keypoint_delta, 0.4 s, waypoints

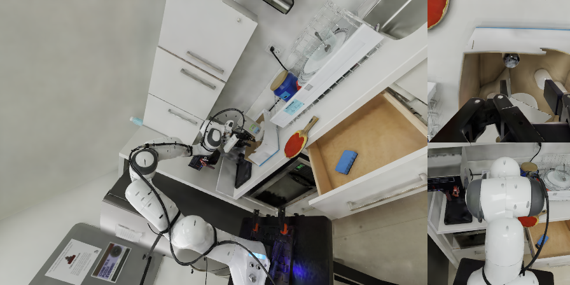R -226 388 1035, 7 98 16, -91 0 41, 46. Camera 544, -30 15 94, 45 89 0

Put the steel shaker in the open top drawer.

R503499489500499499500499499
